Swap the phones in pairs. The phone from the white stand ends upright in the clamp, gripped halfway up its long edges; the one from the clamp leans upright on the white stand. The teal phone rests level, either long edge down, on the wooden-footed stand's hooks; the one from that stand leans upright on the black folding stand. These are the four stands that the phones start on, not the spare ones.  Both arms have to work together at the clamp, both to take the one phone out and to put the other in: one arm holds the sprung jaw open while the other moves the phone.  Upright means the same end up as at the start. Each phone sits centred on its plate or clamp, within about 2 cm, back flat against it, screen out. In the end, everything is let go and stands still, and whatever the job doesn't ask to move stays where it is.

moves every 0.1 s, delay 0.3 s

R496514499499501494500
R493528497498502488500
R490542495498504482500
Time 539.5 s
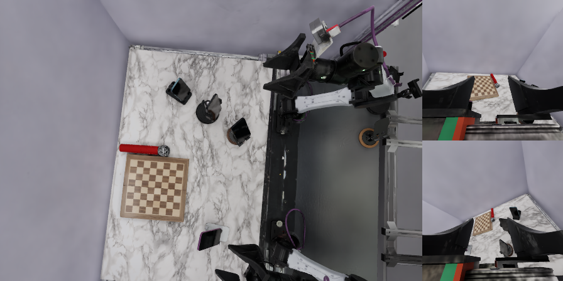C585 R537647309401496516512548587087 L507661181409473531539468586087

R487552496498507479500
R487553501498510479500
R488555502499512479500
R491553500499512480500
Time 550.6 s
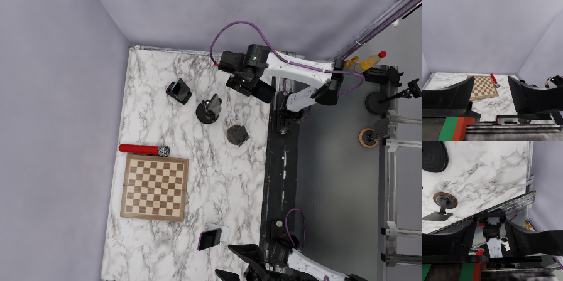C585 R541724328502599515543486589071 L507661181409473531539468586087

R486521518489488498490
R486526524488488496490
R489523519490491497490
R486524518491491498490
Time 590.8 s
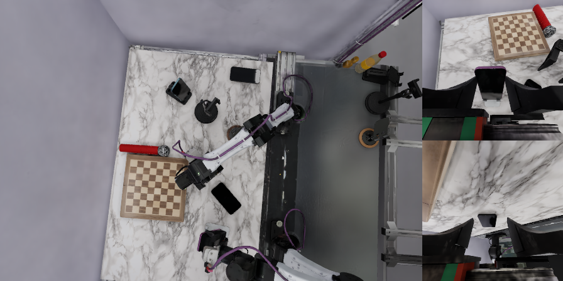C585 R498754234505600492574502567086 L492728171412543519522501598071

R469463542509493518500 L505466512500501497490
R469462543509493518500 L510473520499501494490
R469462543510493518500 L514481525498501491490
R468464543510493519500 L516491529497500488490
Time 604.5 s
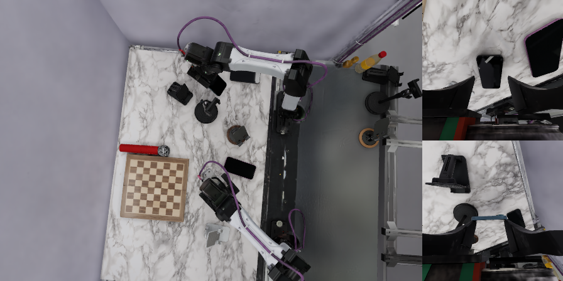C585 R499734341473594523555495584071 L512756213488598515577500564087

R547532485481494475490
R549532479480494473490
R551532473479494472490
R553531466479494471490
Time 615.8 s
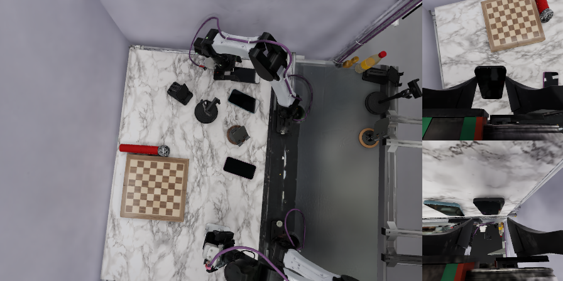C585 R534756355539592495513500599086 L498720173421558520527503596071

L481477501506498516490
L483482503505499515490
L485483504505499513490
L485482504505499513490
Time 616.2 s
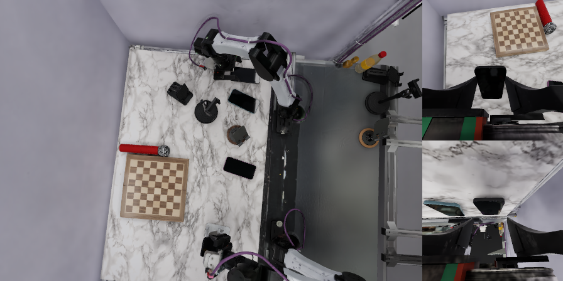C585 R534756355539592495513500599086 L495721169415550516520502598071

L485481504505499512490
L485482504504499512490
L486483504504500511490
L486484504504500511490
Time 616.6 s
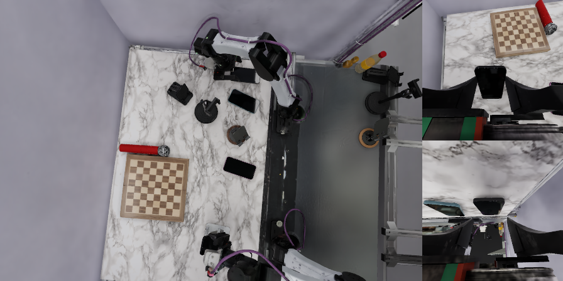C585 R534756355539592495513500599086 L495724169414548517520502598071

L486482503504499510490
L487480504504499510490
L487477503504499510490
L487477503504499511490
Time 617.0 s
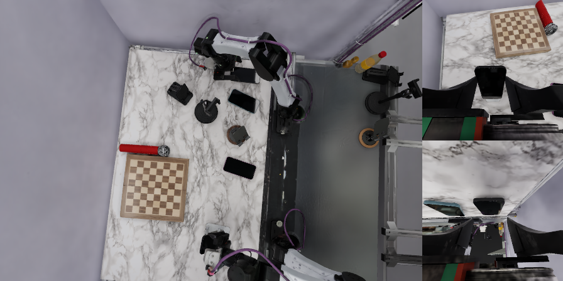C585 R534756355539592495513500599086 L494726170414548517520502598071

L487477502504499510490
L487477503504499510490
L488479503503499509490
L490481502502500508490
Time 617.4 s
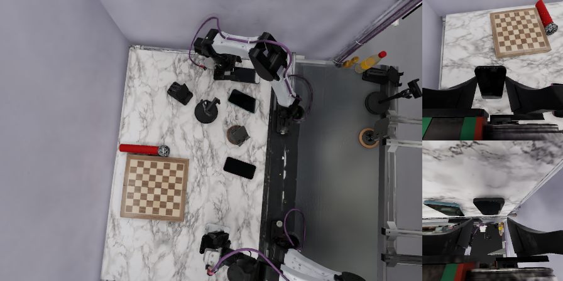C585 R534756355539592495513500599086 L494726170413547517520501598071

L492485501501500506490
L495489500501500505490
L497492501
L498495501
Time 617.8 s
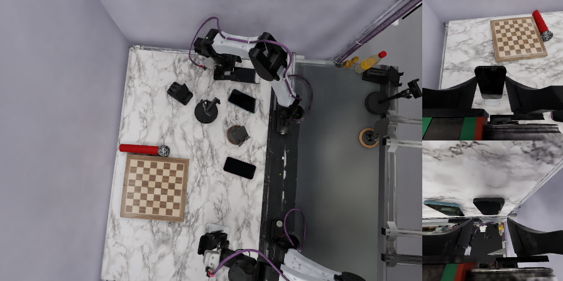C585 R534756355539592495513500599086 L492722170411541517519500598071

L500497501
hold
hold
hold
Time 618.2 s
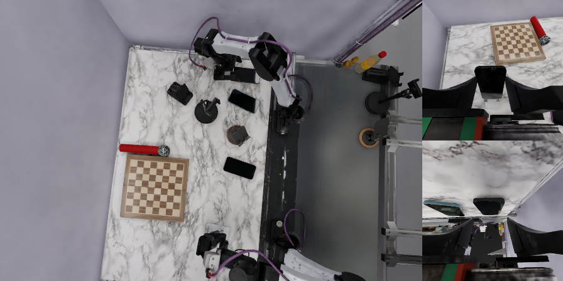C585 R534756355539592495513500599086 L491721170410539518519500598071

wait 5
R501506499501499499500 L500502499
R501511499 L500506499
R501517500502499500500 L500510499499500499490
R499519501 L500514499
R497516502503499501500 L500515499
R496515503503499501500 L502518499
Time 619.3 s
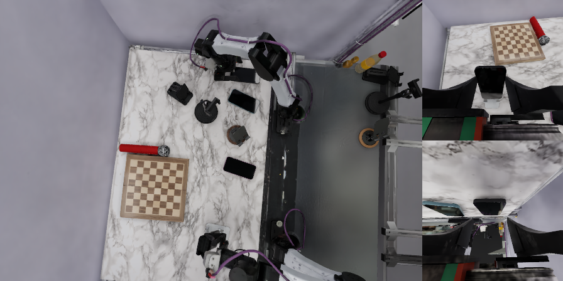C585 R535758354540591494513501599086 L491721171410539518520500598071

R495513504503499501500 L504522498
R497511503 L505524498498501497490
R497510503 L506524498498501497490
R498508503 L506522498
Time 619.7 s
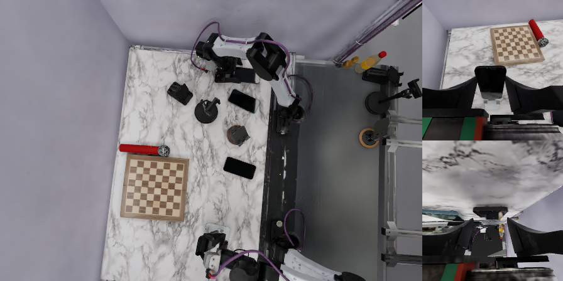C585 R535762354540592494513500599086 L490720171409537518520500598071

R497506503 L506520497
R498504502 L506519497
R498503502 L506517497
R499502502 L505515497
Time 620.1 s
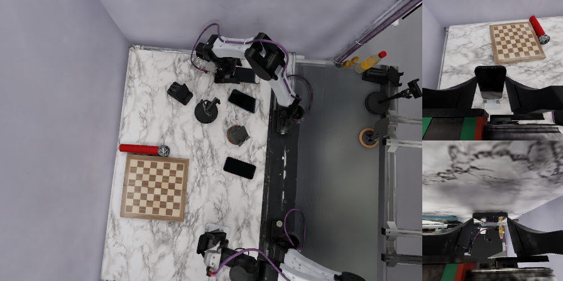C585 R535765354539592495513500599086 L491724171410538519520499598071

R499502502 L505515497
R499502502 L504514497
R499501502 L504514497
L504513497
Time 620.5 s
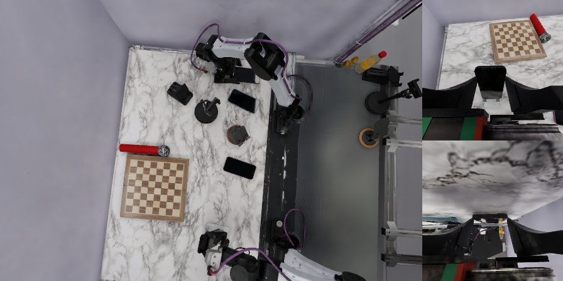C585 R535766354539592495513500599086 L492725171410538519520499598071

L504513497
L503512498
L501507499
L500502499
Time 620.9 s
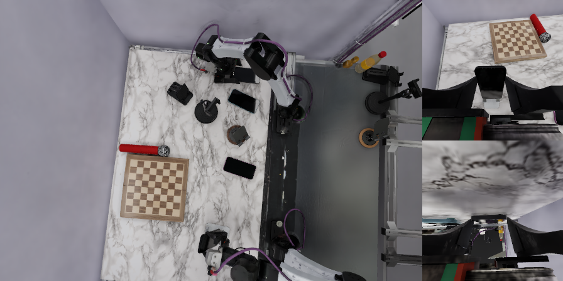C585 R535766355540592496512499599086 L493727170410539519520499598071

hold
hold
hold
hold
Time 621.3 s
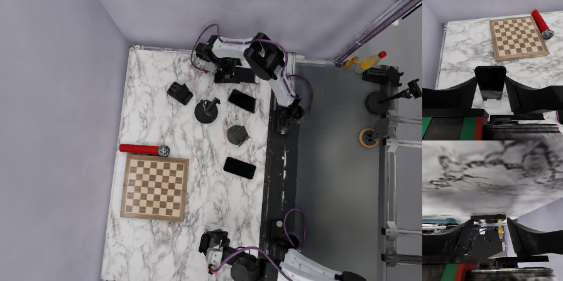C585 R535766355540592497512498599086 L493728170410539519521500598071

R498500500 L500502500500499500517
R496500500 L500502500500499500517
R495500500 L500501500500499500517
R494499500 L502504500
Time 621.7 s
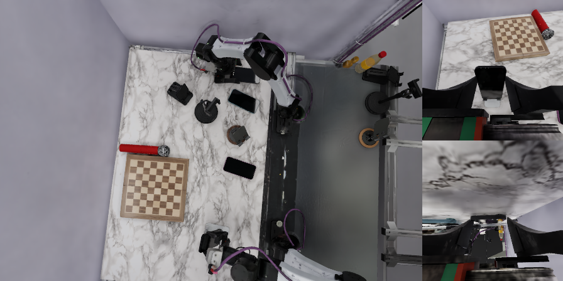C585 R535766355540592497513498599086 L493728170410539519521501598071

R494499499 L508503499500500497500
R496499499 L513500497500500496500
R497499499500500500460 L525491495500499496500
R498499499500500500460 L534485494500500495500
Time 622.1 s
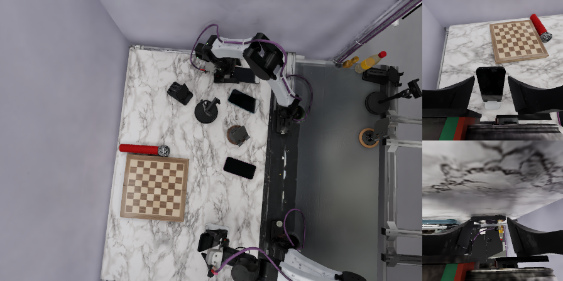C585 R534766355540592497513498599086 L492726170409536519521501598087

R498499499500500500460 L531488494500500495500
R498499500500500501460 L531485494499500494500
R498499500500500501460 L532483494499500493500
R498499500500500501460 L536476494499500493500
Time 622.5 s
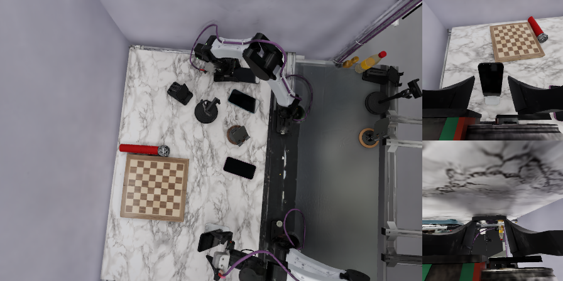C585 R534766355540592497513498599071 L499720169408534519520501598087

L529484495499500493500
R499488500 L534483495499500494500
R499478499 L538484494499501493500
R492466496501501504490 L532491495499501492500
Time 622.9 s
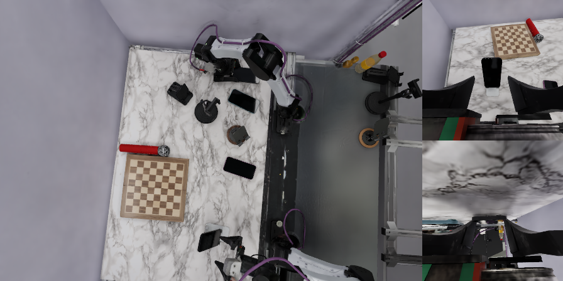C585 R534766355540592497513498599071 L506714167408534518520501598087

R487455492503502507490 L522494497499501494500
R491459491502502506490 L512503500499501493500
R486456487504503510490 L508508501500501493500
R482458486505505513490 L506504501500501495500
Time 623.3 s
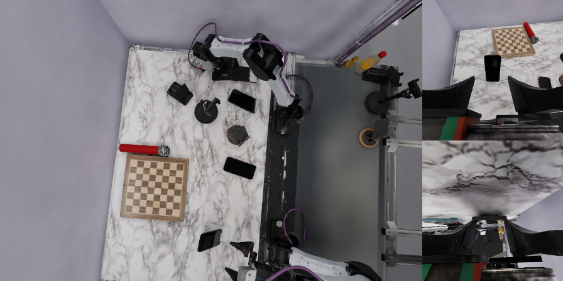C585 R531764356538593498513497599071 L514706165407532518519501598087

R482463486505505513490 L504502501500501496500
R476462485506506516490 L503500502500501497500
R472461485508506519490 L502498502
R477466488507506517490 L501499501
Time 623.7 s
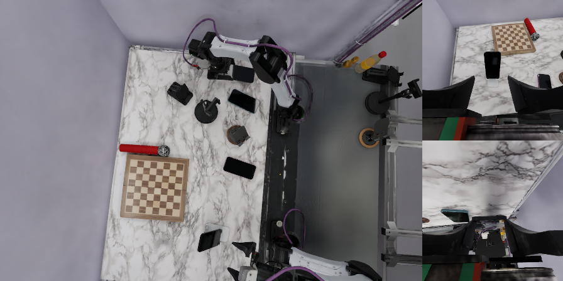C585 R525755353528596502515493599071 L516708165408536517519501598087

R472465488508506520490
R467464489509507522490
R471470492508507520490
R466467491509507523490
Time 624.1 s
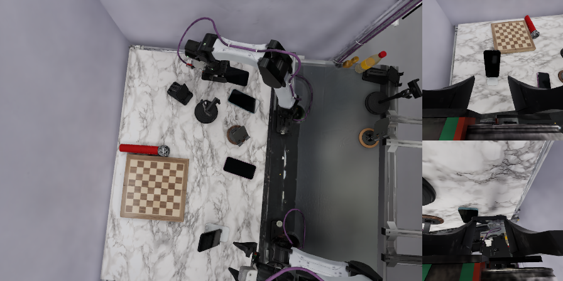C585 R517747349515599507520490597071 L517708165409538518519501598087

R464465492510507525490
R471470495508506521490
R466468495509506524490
R463468495511508525490
